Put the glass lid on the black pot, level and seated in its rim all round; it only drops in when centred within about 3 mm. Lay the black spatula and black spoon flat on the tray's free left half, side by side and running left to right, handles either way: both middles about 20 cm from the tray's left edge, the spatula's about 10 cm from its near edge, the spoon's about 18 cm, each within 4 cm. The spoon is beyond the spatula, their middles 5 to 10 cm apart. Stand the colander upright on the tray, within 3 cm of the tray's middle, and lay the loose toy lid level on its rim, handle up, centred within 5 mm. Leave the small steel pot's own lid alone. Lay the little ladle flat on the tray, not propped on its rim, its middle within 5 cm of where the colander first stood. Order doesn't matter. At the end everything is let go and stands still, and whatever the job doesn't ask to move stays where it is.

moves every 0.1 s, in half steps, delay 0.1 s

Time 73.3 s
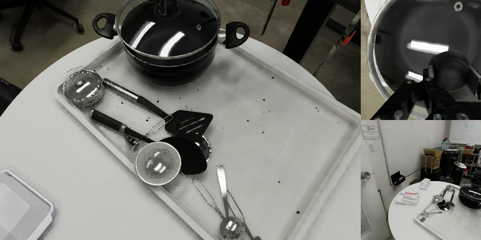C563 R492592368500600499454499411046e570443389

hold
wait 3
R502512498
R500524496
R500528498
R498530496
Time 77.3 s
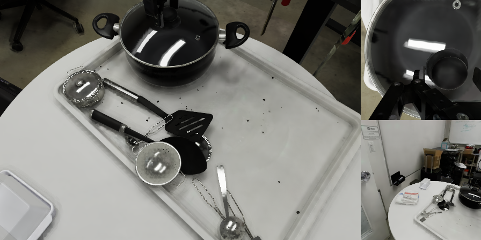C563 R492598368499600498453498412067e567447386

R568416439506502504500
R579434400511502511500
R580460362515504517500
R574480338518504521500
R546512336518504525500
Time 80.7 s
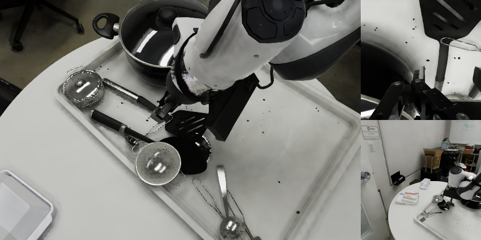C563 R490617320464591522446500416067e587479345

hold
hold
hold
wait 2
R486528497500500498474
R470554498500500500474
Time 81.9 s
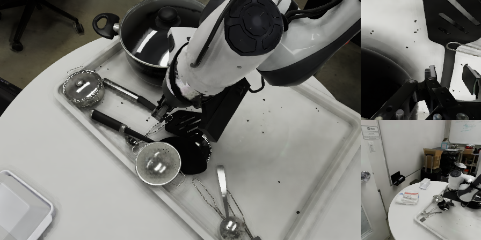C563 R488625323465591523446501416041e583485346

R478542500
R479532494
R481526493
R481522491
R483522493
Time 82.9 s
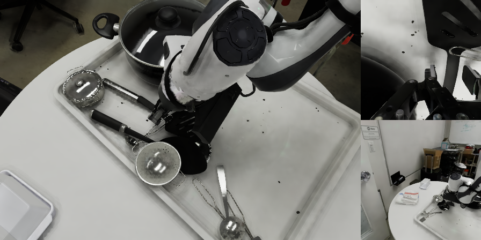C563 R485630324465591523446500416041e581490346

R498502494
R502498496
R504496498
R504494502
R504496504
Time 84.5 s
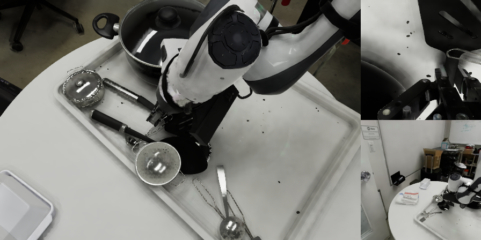C563 R485632324465591522446500416016e580492346

R517486509500500500483
R530482520500500500483
R536478525
R536478525
R527460514
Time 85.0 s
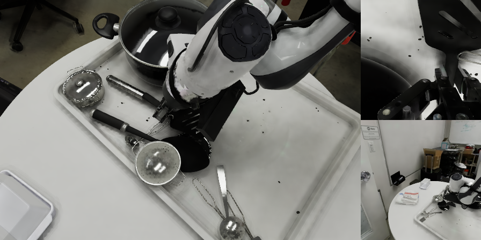C563 R489630326466591522446500416016e582488346

R518444501
R532436476
R551432454498502502490
R587446433500506502490
R614458421502508502490
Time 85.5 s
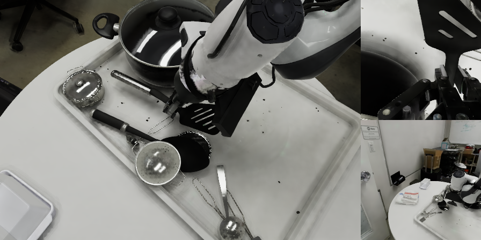C563 R495622322465591521448499415016e588480344

R630468414502512502490
R634472412502512502490
R633472422502514502490
R631472430502514504490
R635474456502516504490
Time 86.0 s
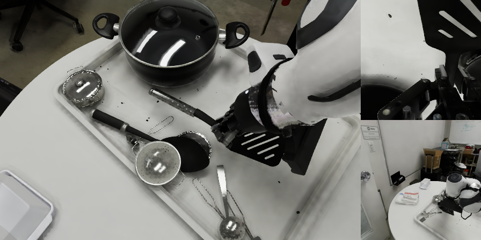C563 R521617304466592522446500416016e606474339

R643476475502516504490
R644488519502518504490
R641498556502518504490
R621510593500518504490
R603520615498516504490
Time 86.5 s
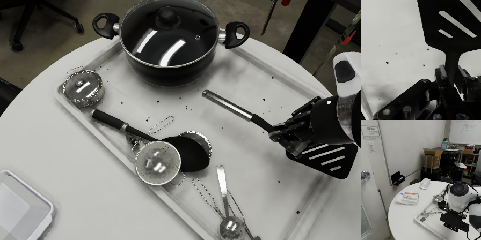C563 R550616303468591525441502420016e623469339

R577530613496516506490
R564540606496516504490
R533552570494514504490
R505562540494510504490
R477556512492508505490
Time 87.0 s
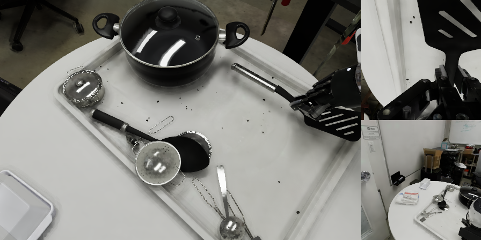C563 R567623324470591529436503423016e633467340

R462552499492506505490
R463542491494506504490
R469532482494506502490
R476524476494504502490
R482520471494504502490
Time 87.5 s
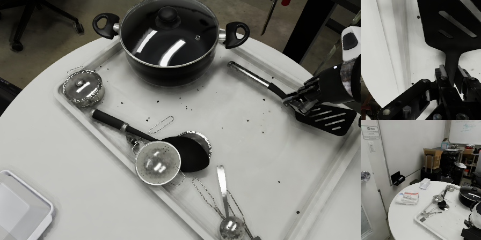C563 R564628329469590529435502424016e631471339

R482520473494504502490
R484520473494504502490
R484518479494504502490
R487516487
R492510495
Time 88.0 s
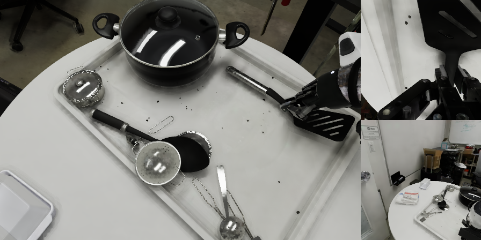C563 R563629326469591528434500425016e630472338

R498504498
hold
R504496500
R502494500
R502494502
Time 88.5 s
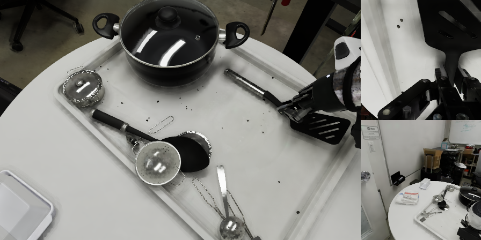C563 R562631325469591527433499426016e629474337

R502494502
R502494502
R502494502
R502494502
R502494502
R502494502502498500521
R502494502502500500521
R500492502502500500521
R500492504502500500513
R508466501
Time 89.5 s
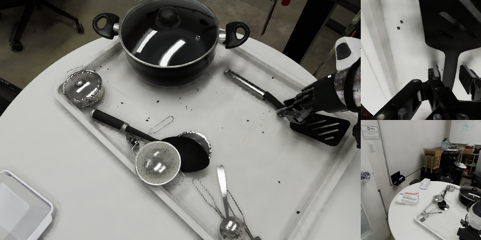C563 R562631324469591527433499426036e629473338

R516440501
R505432488
R494434476
R449450462490504497500
R408464453480504495500
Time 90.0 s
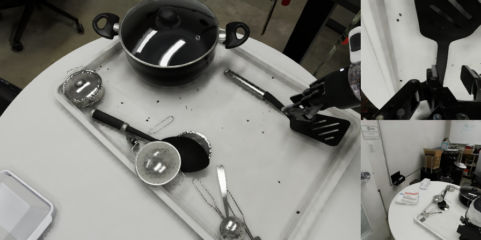C563 R562622321468591526434498425037e630468340

R366478446469504494500
R339488436464504495500
R329492433461504493500
R330494428463504493500
R336492424457504493500
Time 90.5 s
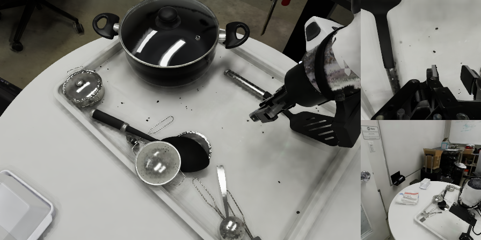C563 R538616313469594511431485430037e612464342

R340490420453504493500
R348488425451504494500
R353484435451506494500
R378484449460504495500
R403488461466504497500
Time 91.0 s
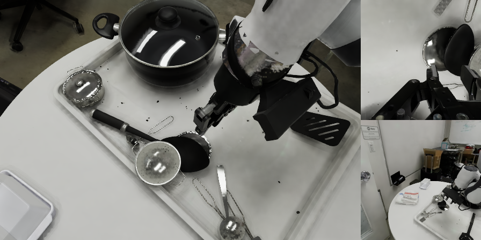C563 R510612302471595486427469439037e584465352

R444498470478500498500
R474510476486498499500
R495520480494498498500
R501524484
R499524488
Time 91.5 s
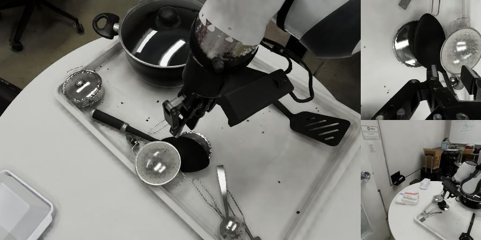C563 R500608299472593476426463444037e572466360

R495524492
R494522496
R492518499
R492512499
R494504500
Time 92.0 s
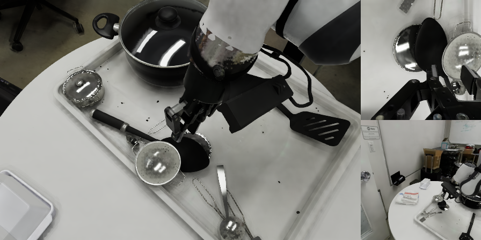C563 R500611298473593475427463443037e572468360

hold
R502496500
R504494500
R504496500
R504496502
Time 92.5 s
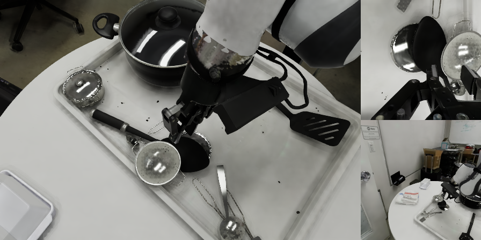C563 R499611298473593475426463443037e571469360

R502496502
R502496502
R502496502
R502496502
R489524491498500502489
R476550478494500502489
R470570474494500502492
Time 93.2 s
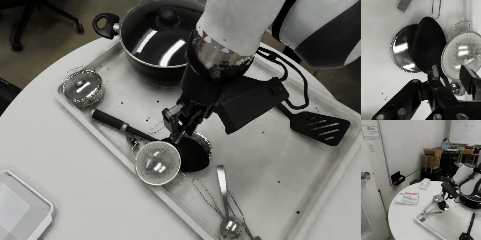C563 R499612298473593474426463444031e571470360

R468586472494500502500
R475578482
R481562487
R485546489
R489534489
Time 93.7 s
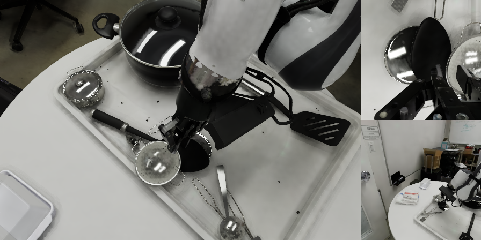C563 R497622295472592473427461444026e568479358

R489522491
R491518493
R492514495
R494514496
R494512496
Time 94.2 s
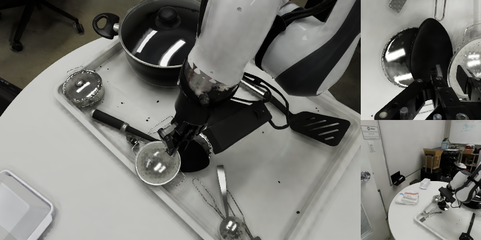C563 R496624295472592473427461444026e568482358

R494514496
R494512496
R496510498
R498506498
hold
hold
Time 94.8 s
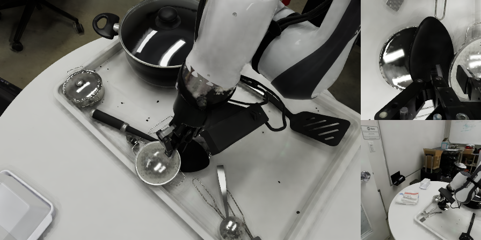C563 R495626294471592472427460445026e567484358

R502496500
hold
hold
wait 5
R502496502500500500473
R502496502500500500473
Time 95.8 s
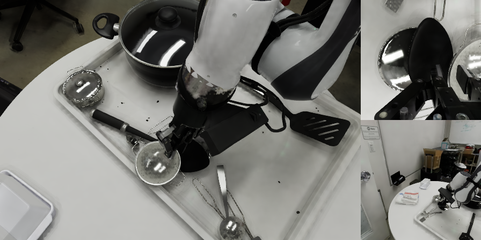C563 R495626294471592472427460445025e567485358

R502496502500500500476
R502496502502500500486
R504482506502500500491
R509466509502500500491
R509444517502500500491
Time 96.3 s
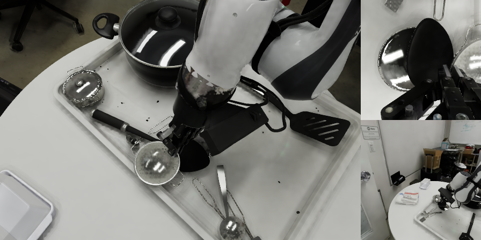C563 R495625294471591472427460445008e567483359

R510424523
R522424549
R536430574
R566444609
R594456631504500496492
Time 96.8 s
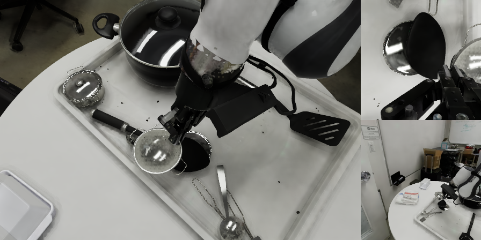C563 R497615299470591472427459445008e568473361

R609472640506500496492
R613480638508500495492
R595500611508500497492
R574516585508500497492
R550544556
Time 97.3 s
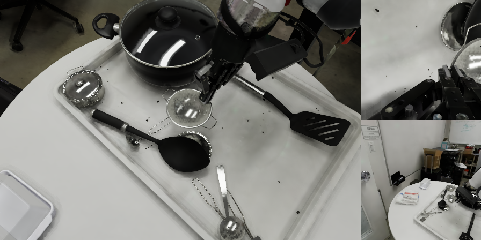C563 R514613321472593475427463443008e568462368

R531568540
R516570525
R507568520
R499550508
R490532499
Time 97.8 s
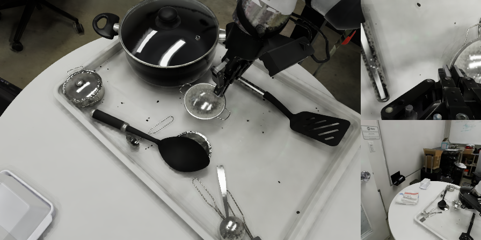C563 R522622330473594478427465442008e566466367

R483518491
R481512487
R481510489
R485510493
R492512497
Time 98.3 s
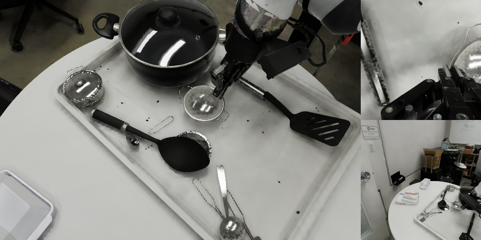C563 R521624329472593477427464442008e565469367

R498508498
R500504498
hold
hold
R502496500
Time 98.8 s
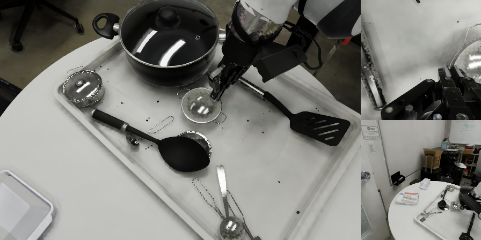C563 R520625329472593477426464443008e564471367

R502496502
R502496502
R502496502
R502498502
R502498502
R502498502
R502496502502500500520
R502496502502500500520
R502496502502500500519
R502496502502500500510
R517464513
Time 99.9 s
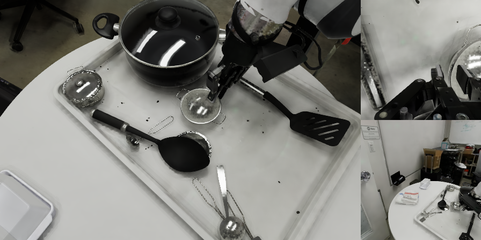C563 R520625329472593477427464443027e564470367

R530432524
R511428513
R486436497
R433458465502494498500
R392482444504486496500
